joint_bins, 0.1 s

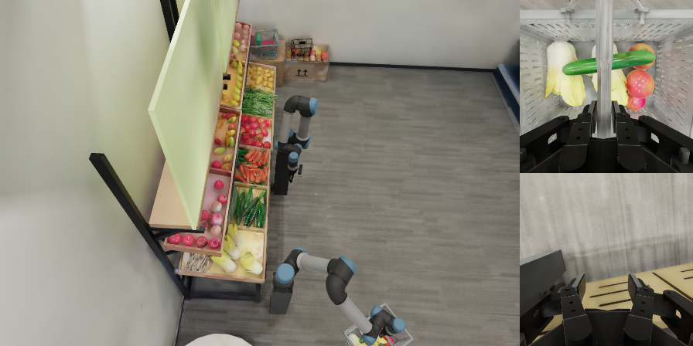R joints -106 -90 153 -157 -87 -96, -61 -283 310, -4 7 -100, 18 98 6, 50. L joints -34 -47 83 -126 -90 202, -657 887 307, 1 -1 -100, -83 -56 0, 17. Camera 146 1296 2679, 2 -56 -83, -100 -5 1

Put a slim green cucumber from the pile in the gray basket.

128 128 128 128 128 128 150 128 128 128 128 128 128 1
